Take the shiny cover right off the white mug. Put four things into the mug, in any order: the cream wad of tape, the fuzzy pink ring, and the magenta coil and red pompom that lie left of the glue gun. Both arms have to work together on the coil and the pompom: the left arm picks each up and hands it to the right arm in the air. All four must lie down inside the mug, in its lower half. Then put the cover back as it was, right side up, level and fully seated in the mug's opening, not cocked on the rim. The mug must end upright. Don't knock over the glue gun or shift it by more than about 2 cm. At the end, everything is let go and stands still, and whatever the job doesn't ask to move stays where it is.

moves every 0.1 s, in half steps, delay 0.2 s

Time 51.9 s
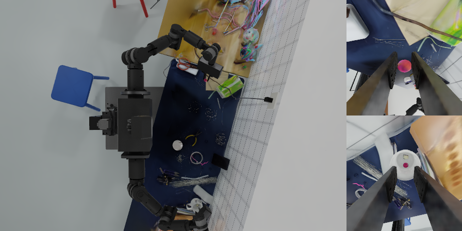C592 R553959073502600500437501422026e496920067 L567970277493581442586476455021e516922355

L460450256468502514500e545490390
L451452294474502512500e535486400
L451458332480502510500e525484414
L459466378486502508500e514486434
L476480432492502504500e508490460
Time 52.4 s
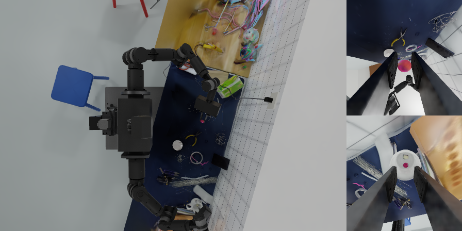C592 R553959073502600500437501422026e496920067 L558960219484562423588474460021e527922330

L492492476e502496486
L498498496
hold
hold
hold
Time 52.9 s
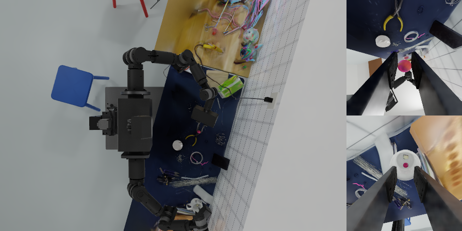C592 R553959073502600500437501422026e497920068 L553956206481557420588475461021e529920322

R508502508e504500504
R526502530496498494500e514504512
R550502562492496486500e526508522
R569504599492494480500e538508534
R577502635496492476500e546510544
R577496667500488470500e552510554
R565490698504484468500e552510562
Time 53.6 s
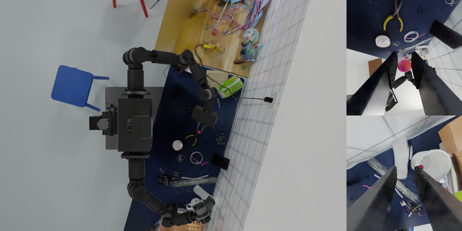C592 R564960090512599496439504421026e503921073 L553956206481557420589475461021e529920322

R542486726512482468500e553508570
R514480746520478468500e549510576
R480476750526474472500e543508578
R448472740528472478500e537504576
R422470715530474484500e531502574
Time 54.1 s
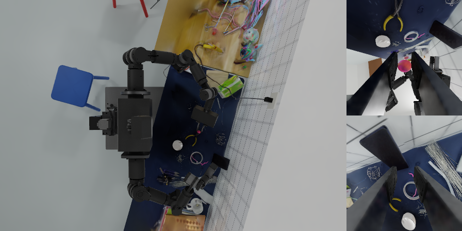C592 R574957148540591511456530416026e516924091 L553956206481557420589475461021e529920322

R407472689530474490500e524502566
R407476649524476496500e518500556
R423482603518482498500e512500542
R456490558510490500500e506500522
R484496520e502500508
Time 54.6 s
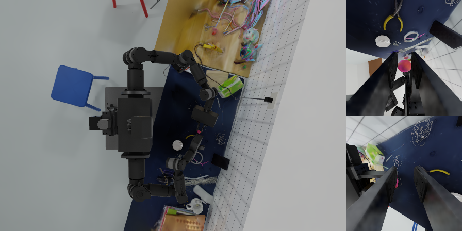C592 R551949201543579545480557420026e523925108 L553956206481557420589475461021e529920322

R496498502
hold
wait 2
R504504498500500500504
R506506498
R506504496e486536514
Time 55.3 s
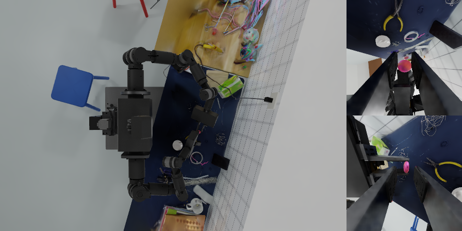C592 R549949203542578547481558421028e523926111 L553956206481557420589475461021e529920322

R504504500e484546524
R500508504
R502506504
R502504502e486532522
R502504502e482542528
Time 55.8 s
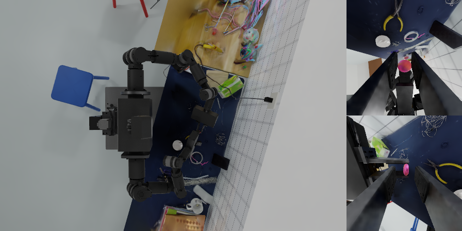C592 R550949203542578547482558421029e521931114 L553956206481557420589475461021e529920322

R500506504
R500506504
R502504502e486526518
R502504502e482530524
R500504504
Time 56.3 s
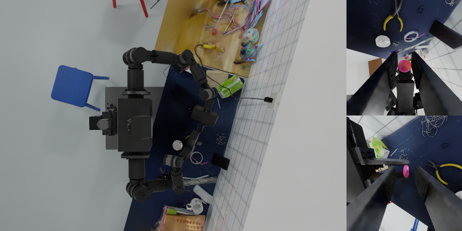C592 R551950204542577547482558421029e519936118 L553956206481557420589475461021e529920322

R502504502
R502502502
R502504502e486522518
R502504502e482526522
R500504504
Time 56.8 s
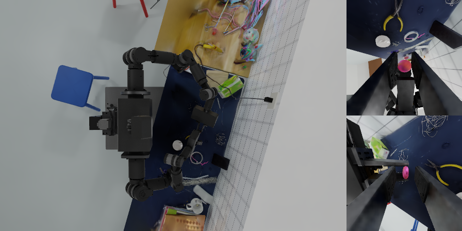C592 R552951204542577547482558421029e517939121 L553956206481557420589475461021e529920322

hold
hold
hold
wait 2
R500500500500500500477
R500500500500500500477
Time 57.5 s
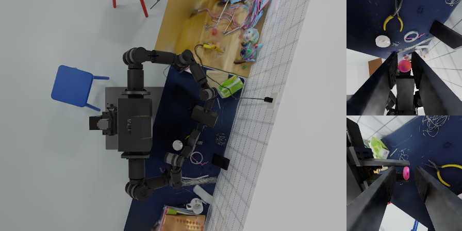C592 R552952205542577547482558421029e515942124 L553956206481557420589475461021e529920322

R500500500500500500494
hold
hold
hold
hold
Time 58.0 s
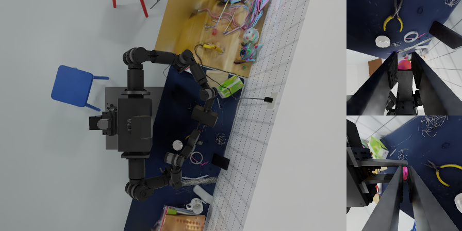C592 R552952204542578546481558420005e515942124 L554956206481557420589475461021e529920322

hold
R500500500500500500507
hold
hold
L500500500500500500525
L500500500500500500525
L502500500500500500508
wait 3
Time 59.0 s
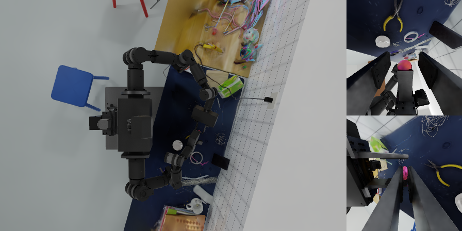C592 R552952205542578547481558421005e515942121 L554956206481557420589475461045e529920322

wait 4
R512508482496502500500e500500490
R541528430484506502500e502494464
R569550360468514508500e506482434
R583558295458520516500e505472410
R576550243456524522500e497462390
R552532204458528528500e485454376
R516510192468530534500e471446374
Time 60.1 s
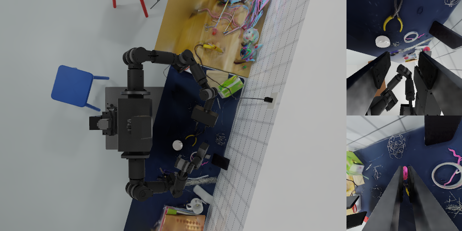C592 R569965162537591516466529411005e514936105 L554956206481557420589475461045e529920322

R476486204480530536500e457444378
R444470238492526534500e447446390
R426462285504522528500e443452408
R421460333510518520500e443460426
R433466388510514512500e452470448
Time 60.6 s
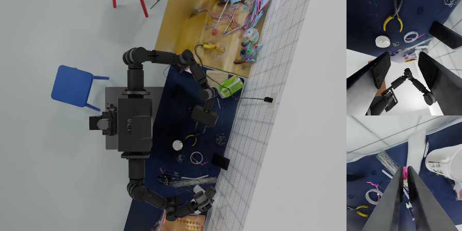C592 R564963094510599494444501417005e506925078 L554956206481557420589475461045e529920322

R458480438508508506500e470482470
R484492478e490492490
R496498496
hold
hold
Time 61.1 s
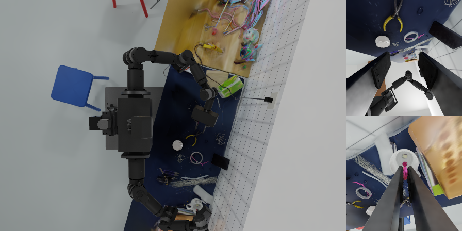C592 R552957073501600500437501422005e497919067 L554956206481557420589475461045e529920322

hold
R504534498498502502500e494512502
R504608494494502506500e478540502
R492662490490500508500e460558502
R482632490492498508500e464546502
R488556496e484520502
R498510500
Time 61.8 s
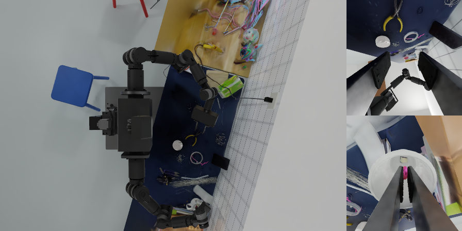C592 R551980072497600496436495423005e493926068 L554956206481557420589475461045e529920322

hold
hold
hold
R500500500500500500514
R500500500500500500512
hold
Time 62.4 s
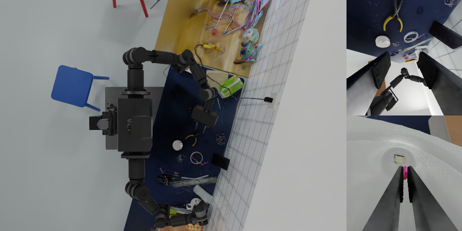C592 R550984071495600495437493423015e491928068 L554956206481557420589475461045e529920322

hold
hold
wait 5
R506470502502502498500e506490498
R512404508506502494500e524468498
R512360512508500492500e534452498
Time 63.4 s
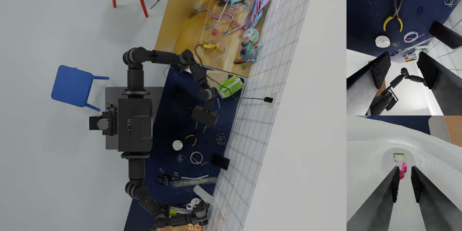C592 R551983071496600495437493423018e491927068 L554956206481557420589475461045e529920322

R508382510508498492500e528456498
R500450504e510482498
R500490500
hold
hold
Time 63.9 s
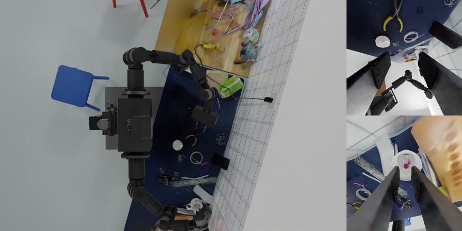C592 R553959073502600500437502422018e497920067 L554956206481557420589475461045e529919323

hold
L510504512502498500500e500500506
L536514550508496496500e498498522
L565524602516494492500e498492544
L589530653524490488500e494488562
L601530699528488488500e487484576
L598526743532486490500e481480586
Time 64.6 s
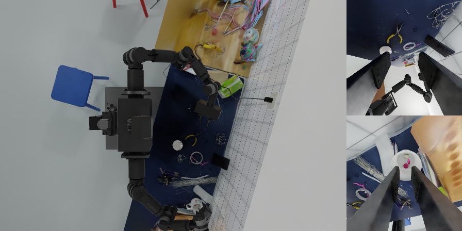C592 R553959073502600500437502422018e497920067 L566961226488567427589474462045e528918331

L580514777536482494500e473474594
L552498796538482498500e465470596
L518482804536482502500e459468594
L482466794532480506500e451466590
L450456768526480510500e447466580
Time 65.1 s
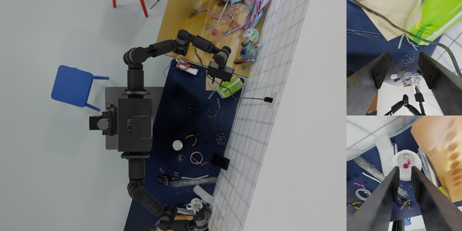C592 R553959073502600500437502422018e497920067 L583963292499586449592481466045e522912352

L426448735520482512500e447468570
L417448695516484512500e450472558
L417452651510486510500e456476546
L433464604506488508500e466484534
L460480556504494504500e480490518
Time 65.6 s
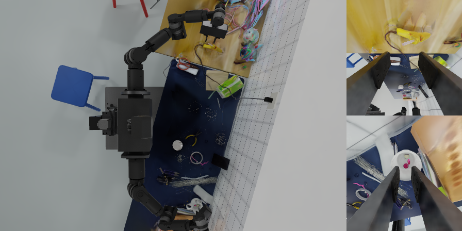C592 R553959073502600500437502422018e497920067 L565950360496595468598497480045e509904371

L484492520e492496506
L498498504
hold
hold
hold
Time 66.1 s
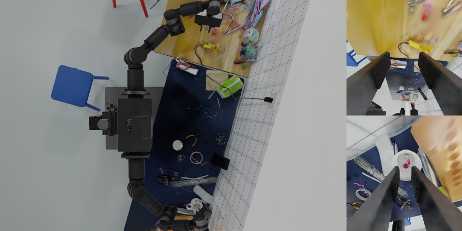C592 R553959073502600500437502422018e497920067 L560947368496595470599499483045e505902375

L506512502502502500500e502502498
L528542510512508494500e508512492
L550578522522518490500e512524488
L564604530530530486500e516530482
L570614535536538484500e516538480
L566614534536544486500e514540478
L562598524532544488500e512536478
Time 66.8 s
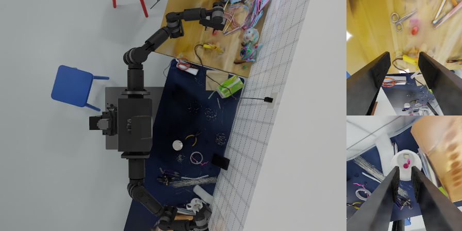C592 R553959073502600500437502422018e497920067 L572965373501599488594495466045e507907372

L548574514526538492500e508530482
L530544506516526494500e504520490
L510518502506510498500e500510498
L500504502
hold
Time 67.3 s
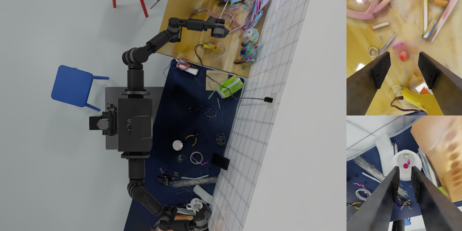C592 R553959073502600500437502422018e497920067 L584985378509599510577499436045e510915368

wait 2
L502510500500500500492
L502518502500500500492
L500518502
L500516502
L500516502
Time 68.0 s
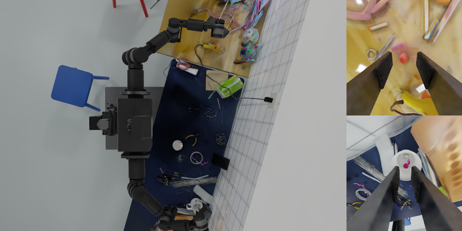C592 R553959073502600500437502422018e497920067 L585987378510599510577499436038e510916367

L500514500
L500514500
L502512502
L500508502
L500506500
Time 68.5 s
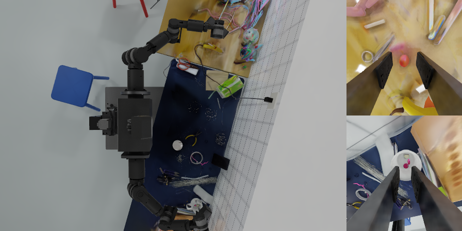C592 R553959073502600500437502422018e497920067 L585991379510599510577499436038e510917367

L500508500
L500508500
L500508500
L500506500
L500506500
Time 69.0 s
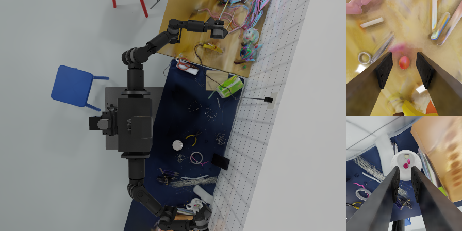C592 R553959073502600500437502422018e497920067 L585993379510599510577499436038e510918366

L500506500
L500506500
L500504500
L500504500
L500504500
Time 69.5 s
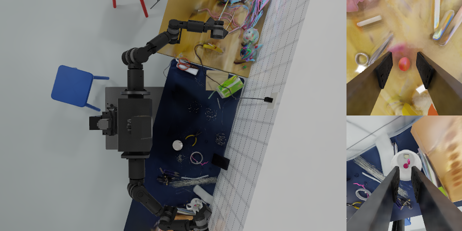C592 R553959073502600500437502422018e497920067 L585994379510599510577499436038e510918366

L500506498
L500506498
L500504500
L500504500
L500506500
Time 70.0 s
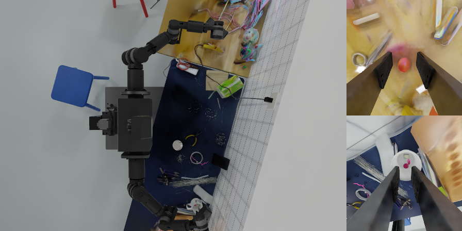C592 R553959073502600500437502422018e497920067 L585996379510599510577499436038e510919366

L500504500
hold
hold
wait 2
L500500500500500500471
L500500500500500500471
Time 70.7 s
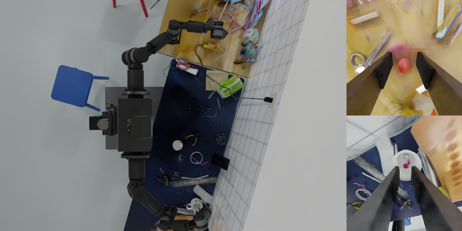C592 R553959073502600500437502422018e497920067 L585996379510599510577499436038e510919366

L500500500500500500491
L500500500500500500495
L500500500500500500495
hold
L500500500500500500505
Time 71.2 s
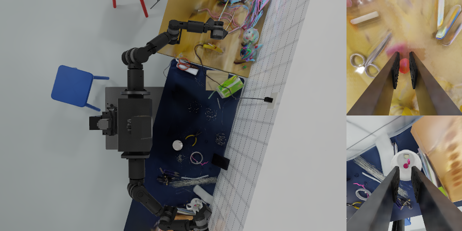C592 R553959073502600500437502422018e497920067 L585996379510599510577499436014e510918366

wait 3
L496486504500498500500e498494504
L482450514496492504500e496478514
L466406524492486508500e496454522
L450372526488482510500e490440530
L436352524484482510500e482434534
L426350515482486510500e478434534
L424364511484490508500e474442530
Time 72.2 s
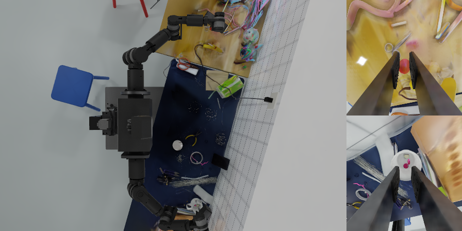C592 R553959073502600500437502422018e497920067 L573971384501600502584501446014e508908371

L436392508488494506500e476456524
L458436504492498504500e484472514
L484476502e492490506
L498496500
hold
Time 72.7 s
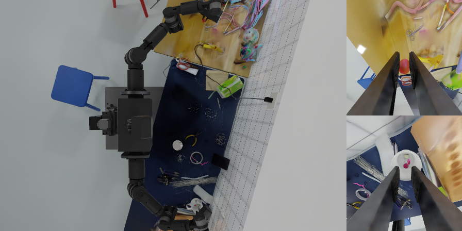C592 R553959073502600500437502422018e497920067 L560947386496600493587500451014e504897376

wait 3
L512506486e504504498
L542522446496502494500e516512486
L579542391490506490500e532524472
L601558333484508488500e548530454
L606566271476508488500e556538438
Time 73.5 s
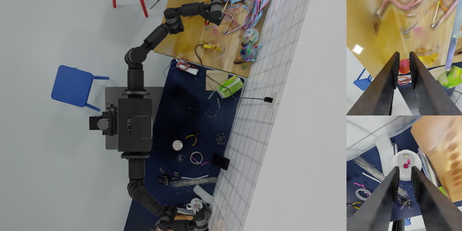C592 R553959073502600500437502422018e497920067 L569952374500599489586494449014e508900372

L590564217466508490500e561542424
L556556174458508494500e559544412
L517540144452508500500e553546402
L493518296472506504500e530524440
L467502298472504508500e524522438
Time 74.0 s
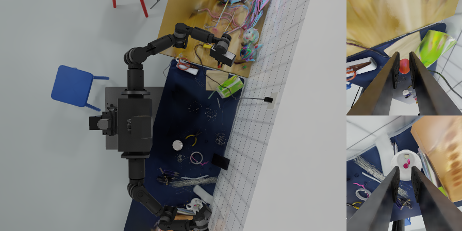C592 R553959073502600500437502422018e497920067 L589966305507592461582473450014e520909356

L432490204456502518500e531532408
L441490304470506514500e518522436
L429478329474504516500e512518442
L394462277466502526500e513522422
L380452289466504526500e509520422
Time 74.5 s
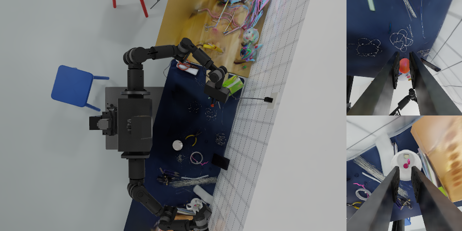C592 R553959073502600500437502422018e497920067 L576964241495574433585468458014e528916335

L403458353476504522500e504514442
L441472420486504514500e502508464
L476490472496502506500e500502488
L496500496
hold
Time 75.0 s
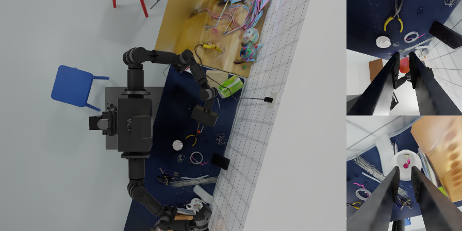C592 R553959073502600500437502422018e497920067 L553956206481558421588475460014e529919322

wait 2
R506502508498500498500e504502504
R526502530496500494500e514504512
R550504562494498488500e528504522
R567502596492494482500e538508534
R577500635494490476500e546510544
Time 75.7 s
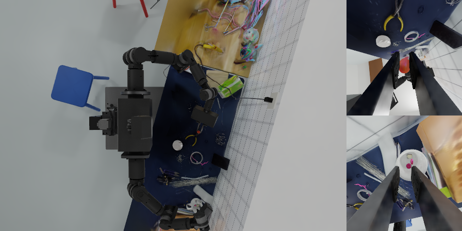C592 R558960080506600498437502423018e500921071 L553956206480557420588475460014e529919322

R575498671500488470500e550512554
R563492700506484466500e552512562
R542486724512480468500e551510570
R514480746518476470500e549506576
R478476748526476472500e543506576
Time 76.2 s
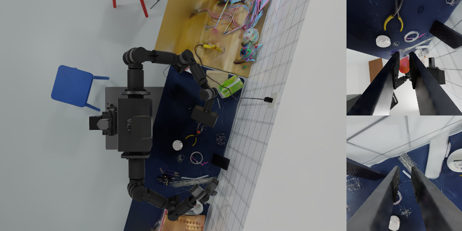C592 R575959128532595502448520417018e512923085 L553956206480557420588475460014e529919322

R446472738530474478500e535506574
R422472713530474486500e529504572
R409474687528474490500e524504568
R409476645524478494500e518502554
R423482603518482498500e512500540
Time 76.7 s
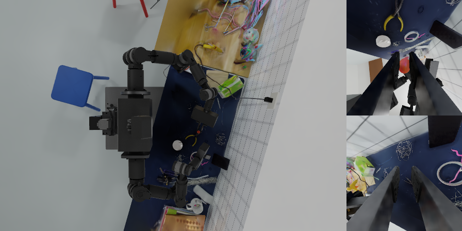C592 R560952189545582536473550418018e521925103 L553956206480557420588475460014e529919322

R452488560512488500500e506500524
R482496520504496500500e502500508
R496500504
hold
hold
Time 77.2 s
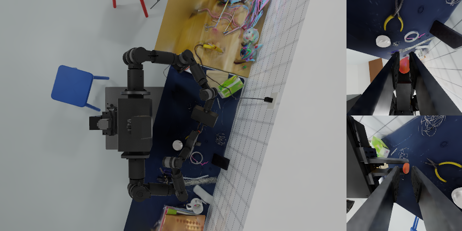C592 R549949203542578547481558421018e523925110 L553956206480557420588475460014e529919322

hold
R504502498500500500513
R506504496500500500513
R504506498e488536516
R502506502e484546526
R500508504
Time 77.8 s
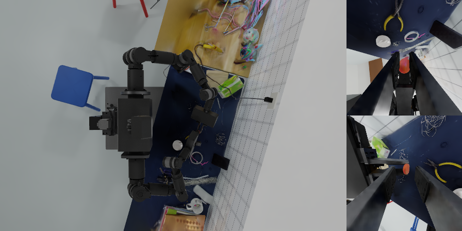C592 R550949203542577547482558421030e523925111 L553956206480557420588475460014e529919322

R502506504
R502504504e486530524
R502504502e482540530
hold
R500502502
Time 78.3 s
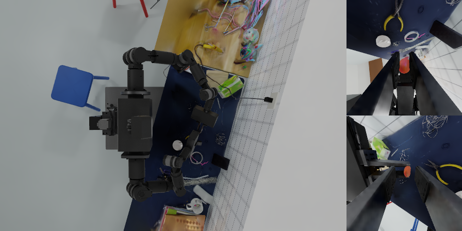C592 R550950204542577547482558421030e520934116 L553956206480557420588475460014e529919322

R502504502e486524522
R502504502e484530528
R500504504
R502504502
R502504502
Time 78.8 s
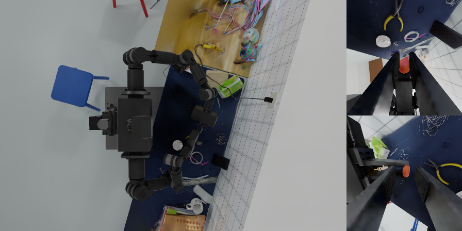C592 R551951204542577547482558421030e517940121 L553956206480557420588475460014e529919322

R502504502e486520520
R502504502e484524524
R500504504
hold
hold
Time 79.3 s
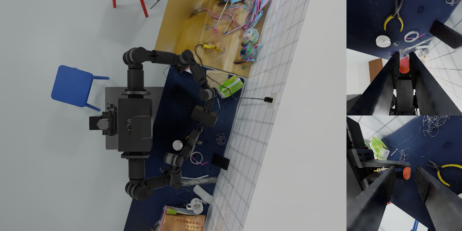C592 R552952205543577547482559421030e515942124 L553956206480557420588475460014e529919322

hold
hold
R500500500500500500476
R500500500500500500476
R500500500500500500494
hold
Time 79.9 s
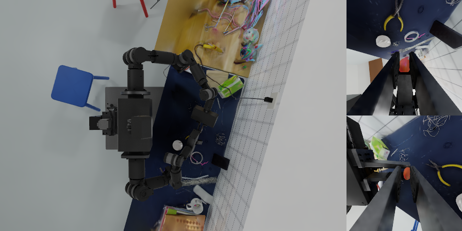C592 R552952205543577547482558421009e515942124 L553956206480557420588475460014e529919322

hold
hold
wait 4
L500498500500500500532
L500500500500500500532
L500500500500500500512
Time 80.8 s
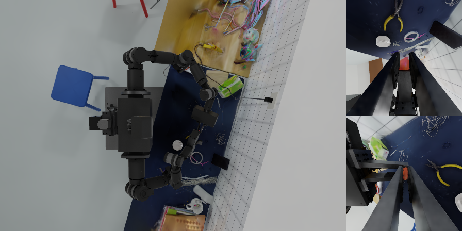C592 R552952205542577547482558421005e515942124 L553956206481557420588475461033e529919322

hold
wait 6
R512508482496502502500e502498490
R543528428482508504500e504492466
R573546359468516506500e506482438
R587552293458522512500e505472410
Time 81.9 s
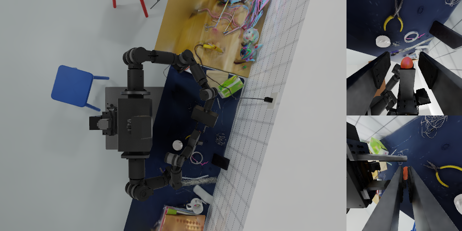C592 R555955199542581542480553418005e515941118 L554956206481557420589475461046e529919322

R580544239456526522500e499462394
R556524202458528530500e489452382
R516502196468528534500e477446380
R478482206480528536500e461446382
R444466240494526534500e453446392
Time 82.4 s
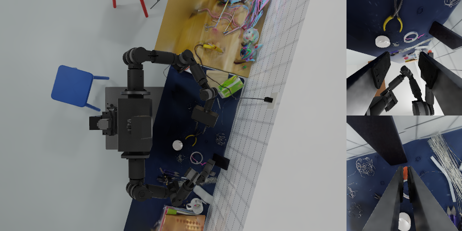C592 R572964128527596499453512412005e513931094 L554956206481557420589475461046e529919322

R424458285504524528500e445452408
R419458339510518520500e449460428
R433466392512512514500e458470450
R458480440508506508500e474482472
R484494478e488494490
